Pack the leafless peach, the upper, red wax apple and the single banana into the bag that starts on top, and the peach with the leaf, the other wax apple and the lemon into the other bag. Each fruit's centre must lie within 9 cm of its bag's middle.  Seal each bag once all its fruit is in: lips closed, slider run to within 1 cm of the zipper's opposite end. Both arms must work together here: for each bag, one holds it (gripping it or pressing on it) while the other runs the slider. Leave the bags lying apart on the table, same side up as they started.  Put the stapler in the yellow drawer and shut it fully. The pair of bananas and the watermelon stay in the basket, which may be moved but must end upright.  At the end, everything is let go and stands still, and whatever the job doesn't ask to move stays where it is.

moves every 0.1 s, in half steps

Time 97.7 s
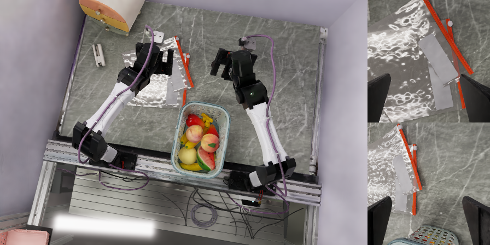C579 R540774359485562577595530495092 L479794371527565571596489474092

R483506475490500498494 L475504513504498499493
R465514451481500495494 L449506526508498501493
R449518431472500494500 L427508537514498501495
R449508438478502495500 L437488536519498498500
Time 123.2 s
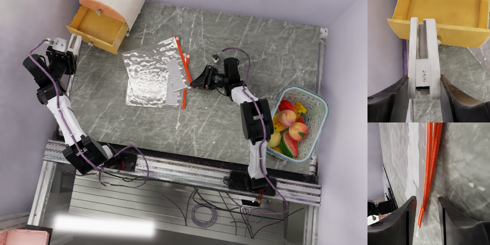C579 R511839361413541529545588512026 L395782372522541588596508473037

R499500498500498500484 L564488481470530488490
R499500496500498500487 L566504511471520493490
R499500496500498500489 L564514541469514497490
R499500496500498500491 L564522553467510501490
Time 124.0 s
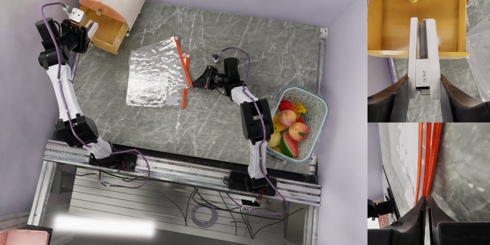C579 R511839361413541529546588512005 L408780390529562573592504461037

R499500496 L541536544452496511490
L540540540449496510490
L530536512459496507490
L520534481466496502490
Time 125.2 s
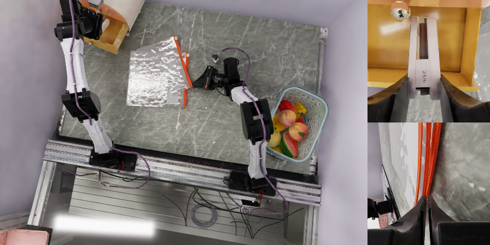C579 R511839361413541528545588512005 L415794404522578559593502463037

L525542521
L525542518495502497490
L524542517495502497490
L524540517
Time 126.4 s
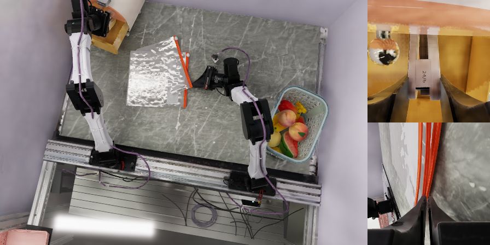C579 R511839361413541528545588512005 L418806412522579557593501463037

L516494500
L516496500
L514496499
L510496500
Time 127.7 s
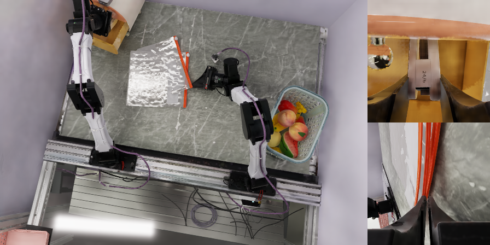C579 R511839360413541528545588512005 L420805412523578558593500463037

hold
hold
hold
L499502498498500501519
L499502498498500501519
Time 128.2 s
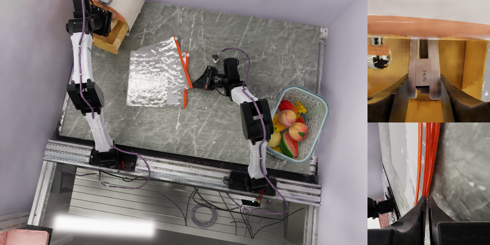C579 R511839360413541528545588512005 L420805412523578558593500462046

L499502498498500501516
hold
hold
hold
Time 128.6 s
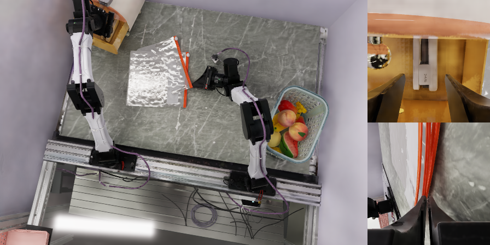C579 R511839360413541528545588512005 L420805412523579557593500462054

hold
hold
hold
L494486489
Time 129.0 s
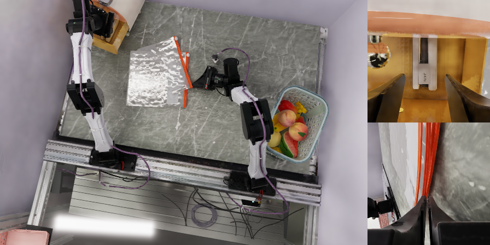C579 R511839360413541528545588512005 L420805412523579557593500462054

L489474478
L485460466
L483446457
L482428450
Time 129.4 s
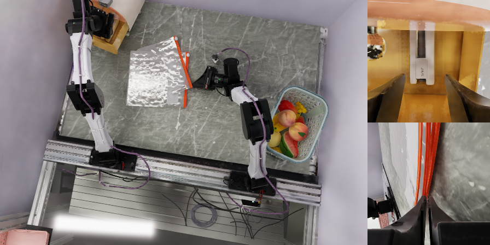C579 R511839360413541528545588512005 L420804409523580555593499462054

L477416447
L471402439507502499500
L468394436509502498500
L457410432525502493500
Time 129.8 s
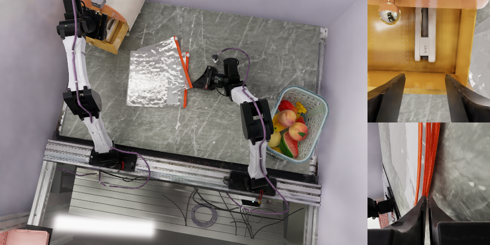C579 R511839360413541528545588512005 L416794402523579556593498464054

L451432427537502488500
L440464423554504481494
L430474446573506479494
L430488472583508481493
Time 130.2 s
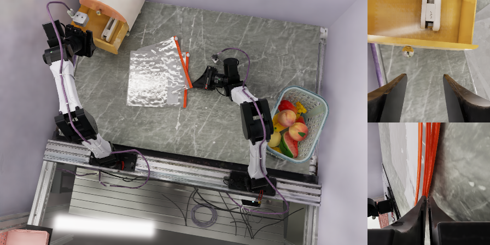C579 R511839360413541528545588512005 L406793386528567569594493468049

L437494487584508483500
L456500503576512489500
L471504508566512492500
L488510520552512497500
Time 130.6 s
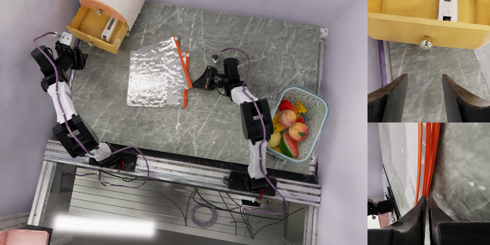C579 R511839360413541528545588512005 L398801383533543584594494466047

L499522521538510500500
L506540523527508501500
L506564523518504500500
L505558516510502500500
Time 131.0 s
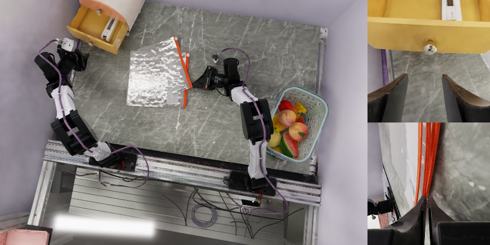C579 R511839360413541528545588512005 L397807385535534588593499463047

L504536507507502499500
L504506505508502501500
L506498501507502499500
L509506498
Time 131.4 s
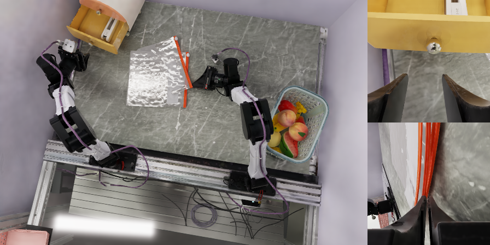C579 R511839360413541528545588512005 L397809387534531589593501464047

L509508495
L509510495
L506508495
L505504496
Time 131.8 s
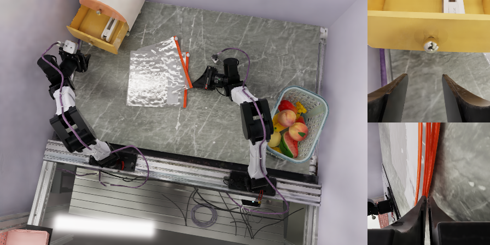C579 R511839360413541528545588512005 L398810386535530588593500463047

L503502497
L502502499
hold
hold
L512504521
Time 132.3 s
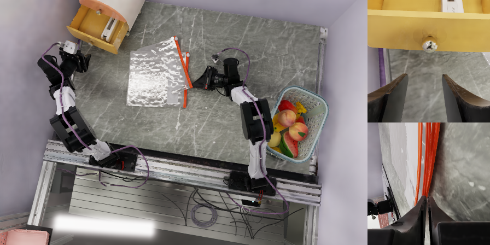C579 R511839360413541528545588512005 L398810386536530588593499463047

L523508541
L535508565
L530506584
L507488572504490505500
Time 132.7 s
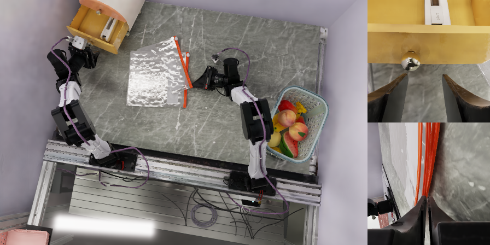C579 R511839360413541528545588512005 L407814393540532586591496458047

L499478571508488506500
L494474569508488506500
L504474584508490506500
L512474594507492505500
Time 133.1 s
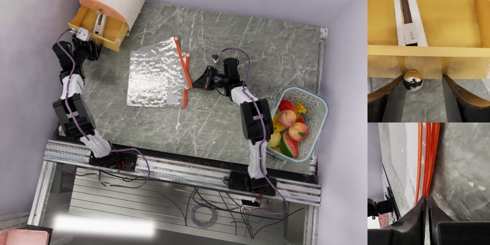C579 R511839360413541528545588512005 L409814402539532586592497460047

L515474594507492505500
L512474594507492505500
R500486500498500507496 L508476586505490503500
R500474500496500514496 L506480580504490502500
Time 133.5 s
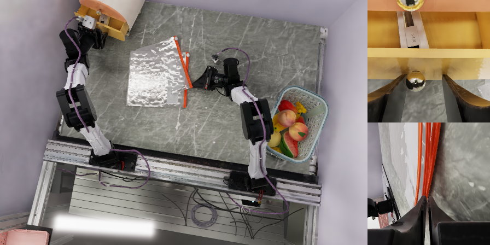C579 R511839361413541528545588512005 L414813414539531587591499459047

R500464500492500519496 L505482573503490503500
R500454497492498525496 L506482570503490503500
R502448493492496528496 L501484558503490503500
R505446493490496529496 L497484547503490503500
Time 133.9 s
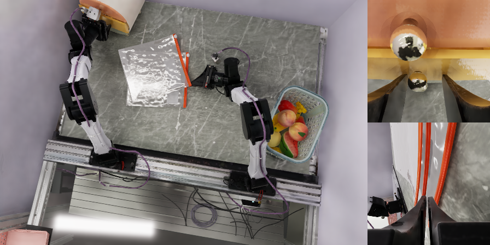C579 R510835361410534528538592509005 L417812423539530587591499460047

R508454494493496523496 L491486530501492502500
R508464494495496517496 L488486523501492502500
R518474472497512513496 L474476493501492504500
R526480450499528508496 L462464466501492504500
